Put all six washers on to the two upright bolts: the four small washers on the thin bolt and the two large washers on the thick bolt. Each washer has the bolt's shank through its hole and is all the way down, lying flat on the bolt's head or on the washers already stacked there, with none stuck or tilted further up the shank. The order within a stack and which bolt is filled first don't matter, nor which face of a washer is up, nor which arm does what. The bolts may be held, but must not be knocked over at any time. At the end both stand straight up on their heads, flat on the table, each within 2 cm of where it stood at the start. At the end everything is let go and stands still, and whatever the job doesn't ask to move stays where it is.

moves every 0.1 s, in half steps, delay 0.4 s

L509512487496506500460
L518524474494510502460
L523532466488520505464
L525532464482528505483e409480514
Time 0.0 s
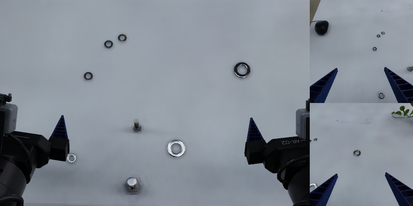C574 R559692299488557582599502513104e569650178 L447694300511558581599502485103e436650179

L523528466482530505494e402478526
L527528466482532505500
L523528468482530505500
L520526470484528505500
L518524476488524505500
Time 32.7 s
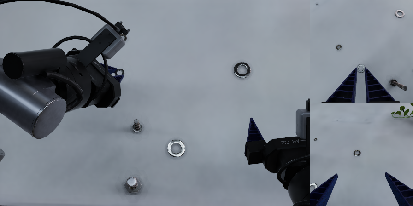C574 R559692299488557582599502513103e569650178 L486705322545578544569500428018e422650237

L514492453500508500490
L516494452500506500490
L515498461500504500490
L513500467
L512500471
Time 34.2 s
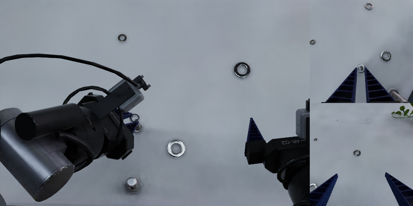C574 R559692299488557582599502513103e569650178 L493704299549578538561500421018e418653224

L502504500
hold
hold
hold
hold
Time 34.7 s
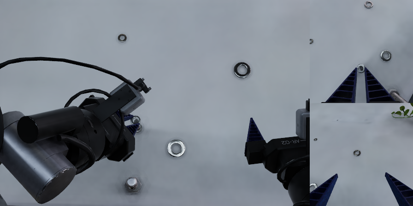C574 R559692299488557582599502513103e569650178 L493706299549578538561500421018e419653223

hold
L502502500
L502504500
L500504500
L500504500
L500504500
L500504500
hold
L500502500
L500504500
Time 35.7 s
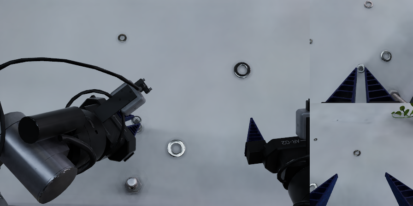C574 R559692299488557582599502513103e569650178 L494706299550578539561500421018e419653223

L500504498
L500504498
L500504500
hold
hold
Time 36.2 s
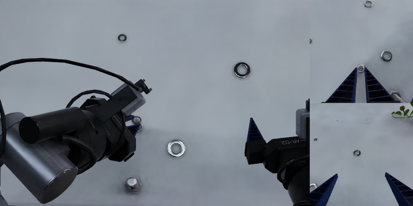C574 R559692299488557582599502513103e569650178 L494707299550578539561500421018e419653223

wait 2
L500510500
L500518500
L500528500
L500532500
L498532498
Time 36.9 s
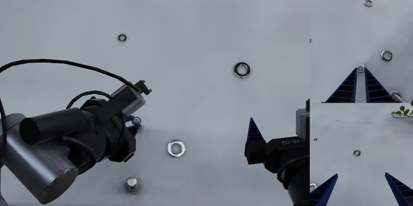C574 R559692299488557582599502513103e569650178 L494708299550578539561500421018e419653222

L498530498
L500520500500500500517
L500512500500500500517
L500506500500500500514
hold
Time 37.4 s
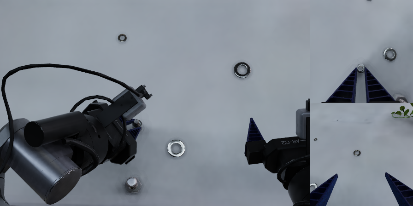C574 R559692299488557582599502513103e569650178 L494715299550578539561500421018e420654221

L500480500
L500460500
L497430512
L496410522
L492436551502496500500
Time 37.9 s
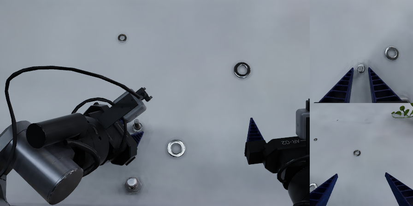C574 R559692299488557582599502513103e569650178 L494717299550578538561500421033e421654222

L488474569502492500500
L484496574500488500500
L486502573500488500500
L486506575500486500500
L486510575502486500500
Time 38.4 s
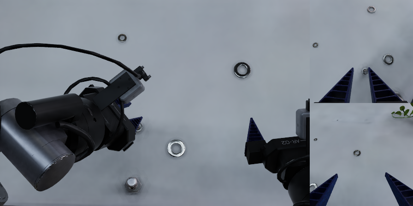C574 R559692299488557582599502513103e569650178 L493703305549578539562500422033e420652228

L486512575502486500500
L484516574500486500500
L487514563500488500500
L489516559500490500500
L489520561500490500500
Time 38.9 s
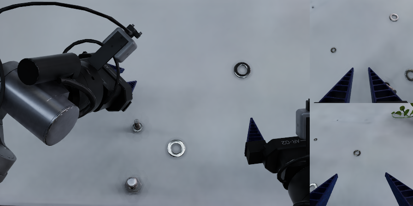C574 R559692299488557582599502513103e569650178 L490705323545578544571500429033e425651238

L489520557500488500500
L490518547500490500500
L491516537500494500500
L493514533500494500500
L496512526
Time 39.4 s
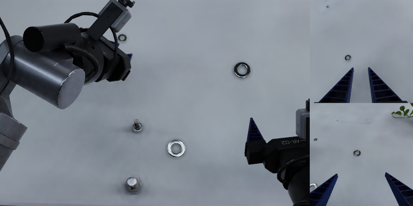C574 R559692299488557582599502513103e569650178 L487710338540578549577500437033e431649247

L498510522
L496510518
L497508514500498500500
L497506512
L499506510e497490512
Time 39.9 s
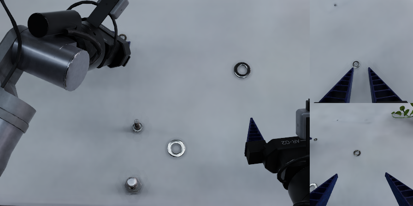C574 R559692299488557582599502513103e569650178 L485714346538578550580500440033e436646252

L499506510e495490512
L497508508
L499508506
L500508504
L500504502
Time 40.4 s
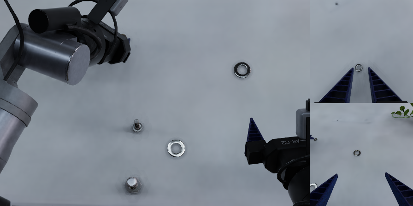C574 R559692299488557582599502513103e569650178 L485716348538578551581499441033e437645255

hold
hold
hold
hold
hold
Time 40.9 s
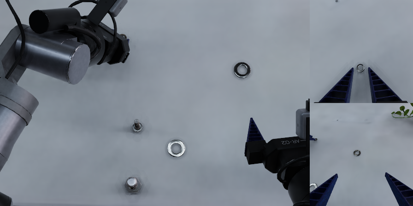C574 R559692299488557582599502513103e569650178 L485719349537578551581500441033e438644256

hold
L500506502
L500512500
L500516498
L500514498
L500510498
L502508500
L502504500500498500467
L500502500500498500467
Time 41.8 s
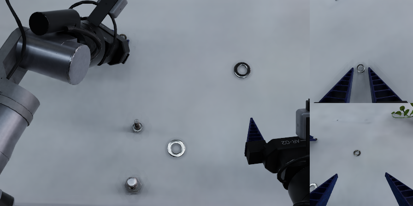C574 R559692299488557582599502513103e569650178 L484721350537578551581500441033e439644256

L502500498500500500480
L502502496500500500483
L500504496500500500483
L500504496498500500483e494496504
L500500498e492494505
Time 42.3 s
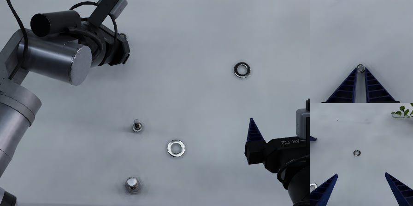C574 R559692299488557582599502513103e569650178 L484722350537578551581500442018e439644257

L496498500
L498488500
L500480500
L500478502
L500482500
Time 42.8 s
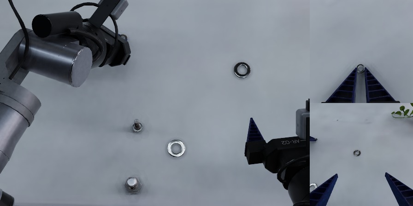C574 R559692299488557582599502513103e569650178 L485722349537578551581500442018e438643257

L498488500
L500496498
hold
hold
hold
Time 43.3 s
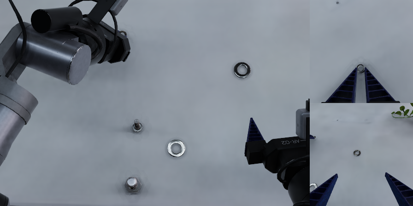C574 R559692299488557582599502513103e569650178 L485718350537578551581500441018e437643256

L502482482500502500490
L507464463
L512462447502510498490
L517468436500516498490
L512472431500516500490
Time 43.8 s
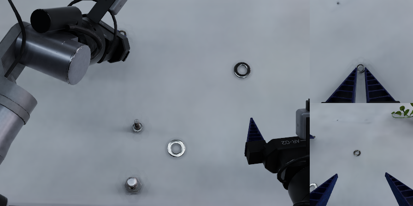C574 R559692299488557582599502513103e569650178 L485717349536578551581500442018e436644255

L514480455500510500490
L512486453500510500490
L513482441500512500490
L514482427500514500490
L512488451500510498490
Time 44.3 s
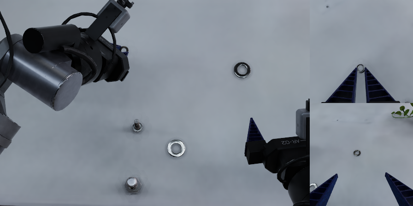C574 R559692299488557582599502513103e569650178 L487709336541578548576500435018e426647247

L510490451500510500490
L513488439500514500490
L513490445498512500490
L510494449498510500490
L511492445500510500490
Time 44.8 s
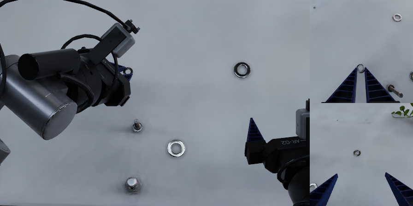C574 R559692299488557582599502513103e569650178 L489705324545577544570500428018e421648241

L511496445500508500490
L510498455
L507502463
L507502467
L506504473
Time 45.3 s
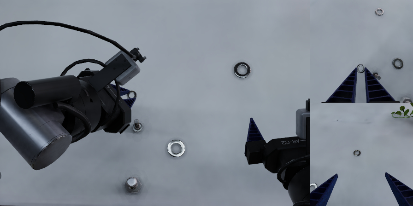C574 R559692299488557582599502513103e569650178 L492702309549578540562501422018e416648234

L506504475
L504506480
L505506484
L505506490
L505506494
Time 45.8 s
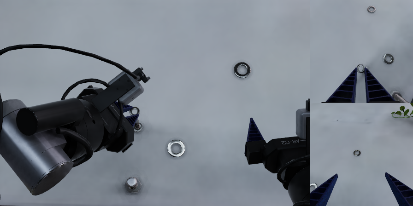C574 R559692299488557582599502513103e569650178 L493702302549578539562501421018e415649229

L505508494
L503512494
L504514496
L504510498
L504504496
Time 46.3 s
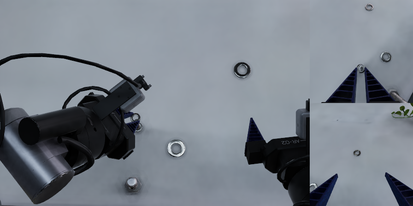C574 R559692299488557582599502513103e569650178 L493704300549578539561501421018e415650227

L504502496
L504502498
L504500498
L504500498
hold
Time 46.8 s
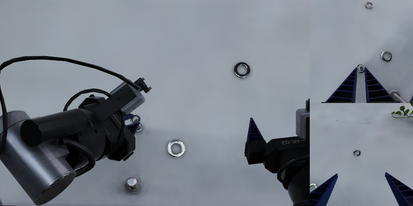C574 R559692299488557582599502513103e569650178 L494706299549578539561501421018e415650226

L502502500
L502504500
L502506498
L502506500
L500504500
L498504500
hold
L498504500
L498504498
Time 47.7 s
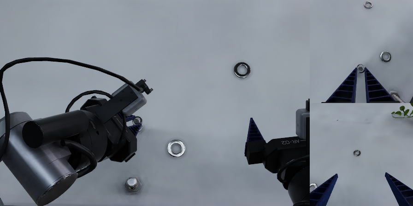C574 R559692299488557582599502513103e569650178 L494706299550578539561500421018e415650226

L500504498
L500506498
L500506500
L498506500
hold
hold
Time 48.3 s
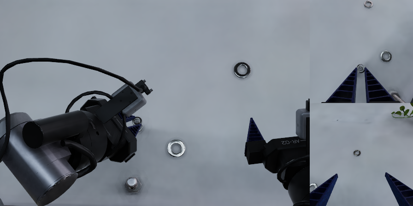C574 R559692299488557582599502513103e569650178 L494707299550578539561500421018e415650226

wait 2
L500510500
L500520500
Re530494501 L500530498
Re538492503 L500534498
L500534498
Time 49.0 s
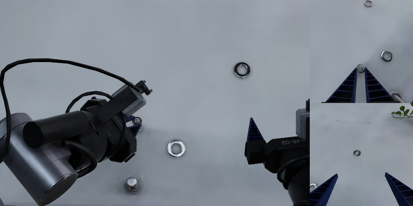C574 R559692299488557582599502513103e570650178 L494708299550578539561500421018e415651226

L500530500
R495512516498498500460 L498522500500500500517
R491522533496496498460e540510545 L498514500500500500517
R484532548490486497462e561514577 L500506498498500500515
R483538556485478493481 L502502498
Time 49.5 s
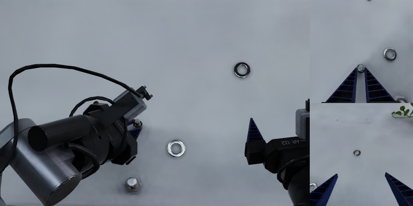C574 R559692299488557582599502513103e574650179 L494715299550578539561500421018e417652225

R492528545489484493492
R492528545489482493500 L487490493
R486536551483478491500 L475478486
R496524547487484493500 L475482488
R497522536490488495500 L465474489502492500500
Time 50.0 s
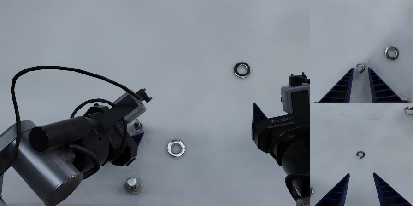C574 R555698309481562576597501523052e582653194 L494718299550578538561500421034e417652224

R501530534487486493500 L447466486500484500500
R499524536489486493500 L445466487500484500500
R505524532491490493500 L445464493500478500500
R503526530491490493500 L437464493500472500500
R508520521494494495500 L453472496502478500500
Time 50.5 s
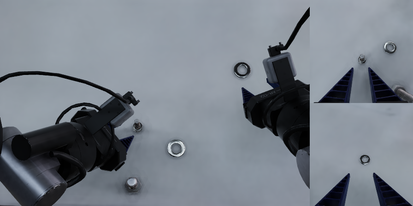C574 R550705319472571565592501539052e588652213 L487713296548578540564500423034e412650220

R510518519496498494500 L451474496500478500500
R510522519496498494500 L442470497500470500500
R507514517 L450474500500476502500e503498464
R511514513 L453476496500478500500
R511516511 L442470499500472500500
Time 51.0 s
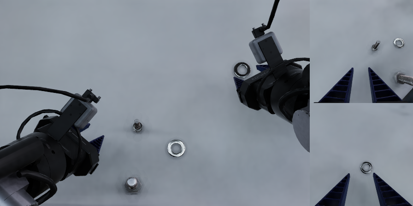C574 R548710326468576557587501549052e588650226 L474705294540578549578500438034e407647209

R511512509 L450476498500476500500
R511510507 L456478500502486500500
R511510507 L452480498500492500500
R512508505 L452480500500494500500
R512506505 L460482501502494500500
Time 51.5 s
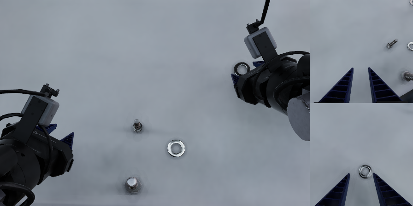C574 R547713329467577555586501550052e587650230 L460699293527578557590500457034e406645200

R512504503 L478490500
R512506503 L484492499
R514508505 L482490500
R514508505 L478490500
R512506503 L484492499
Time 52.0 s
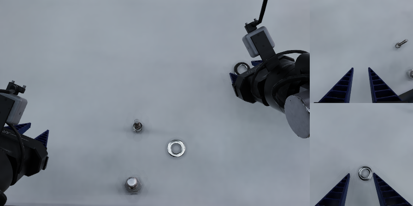C574 R547715330467577555586501550052e586650231 L450695293523578559593500463034e403641196

R512504503 L490494499
R512508503 L494496501
R514512505
R514514503
R514514501
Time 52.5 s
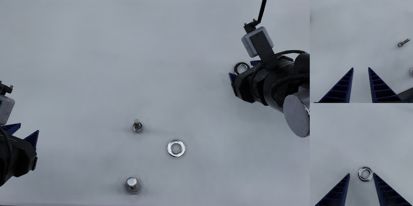C574 R547716331467577555586501550052e585650232 L446693292523578559593499464034e400638195

R514508501
R514504501
R514502501
R516502501
R514502501
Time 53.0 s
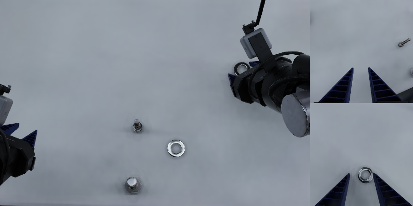C574 R547718331467577555586501550052e585650232 L446693292523577559593500464034e400638195

R512502503
R506502501
R504500502
hold
hold
hold
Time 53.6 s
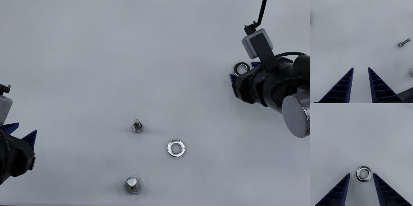C574 R548719331468577555587500550052e585650232 L445693292523577559593500464034e400638195

hold
R504504500
R506508501
R506510501
R502510502
R500510500
R500510498
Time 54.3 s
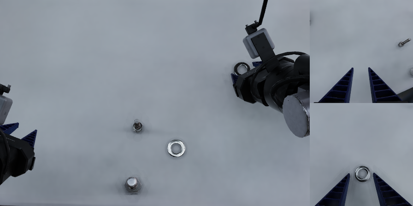C574 R549719331469577555587500549052e585650232 L445693292523577559593500464034e400638195

R498510498
R498512498
R498510498
R498508496
R499508494
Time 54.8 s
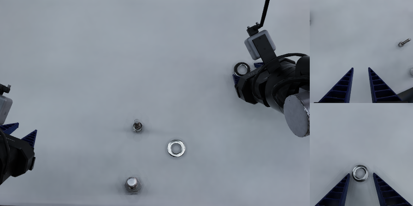C574 R550721332469577555587499549052e585650232 L445693292523577559593500464034e400638195

R499508492
R499508492
R499508492
R499508494
R499508494
R499508494
R499508492
R499508492
R499508492
R499508492
R499502492
R499496492
R499498494
R500502498
R500502500500500500460
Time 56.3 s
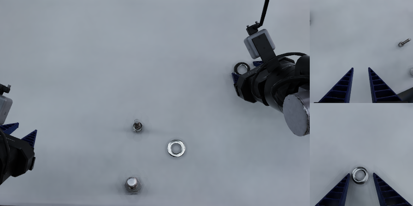C574 R549721333469577556587499549051e585650233 L445693292523577559593500464034e400638195

R500502500500500500460
R500500500500500500462
R500500500498500500465
R500500500498500500465
R500502498500500500465
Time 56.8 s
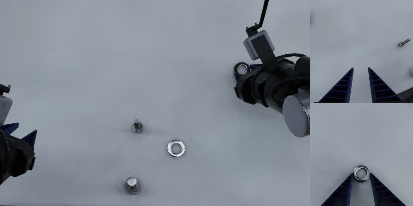C574 R549721332469577555587500549037e585650232 L445693292523577559593500464034e400638195

R500500498
R500496498
R500488500
R500480502
R502474504
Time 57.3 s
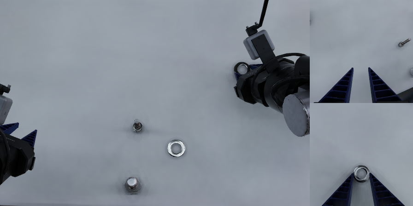C574 R549721332469577555587500549036e585650233 L445693292523577559593500464034e400638195

R502476504
R500484504
R500492504
R500496504
R500496504
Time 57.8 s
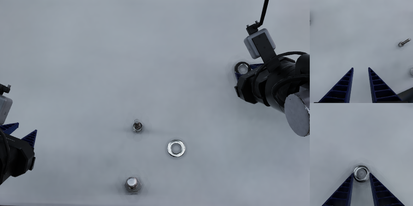C574 R549719331469578554587500550036e586650232 L445693292523577559593500464034e400638195

R500494504
R500494504
R500496504
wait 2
R487484487500498500490
R474470472
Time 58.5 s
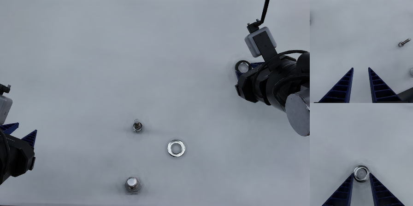C574 R549717331469578555587500549036e586649232 L445693292523577559593500464034e400638195

R458468457500488500490
R449474448500480500490
R449478444500478500490
R467488465500486500490
R467490465500484500490
R458488453500478500490
